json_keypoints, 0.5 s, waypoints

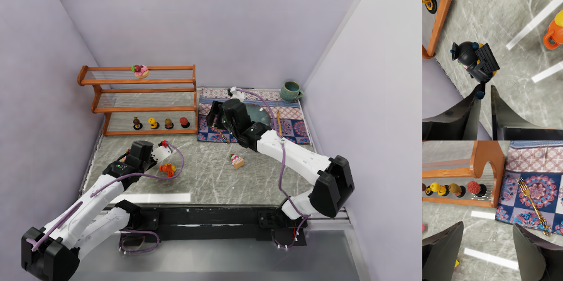R 362 -32 239, 84 33 -43, 16 -91 -38, 68. L 228 284 116, 66 6 -75, -61 -55 -57, 15. Camera -122 8 859, 52 -2 -86, -2 -100 2
{"right": {"points": [261.4, -71.7, 290.9, 354.9, 7.9, 255.5, 369.4, -72.2, 222.5]}, "left": {"points": [148.7, 276.8, 206.4, 217.1, 274.3, 106.4, 238.1, 293.2, 126.2]}}

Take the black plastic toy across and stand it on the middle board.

{"right": {"points": [280.0, -19.0, 297.2, 358.3, 80.5, 280.0, 380.5, 15.1, 225.9]}, "left": {"points": [173.3, 252.9, 215.6, 260.5, 218.2, 140.2, 272.8, 228.0, 152.5]}}
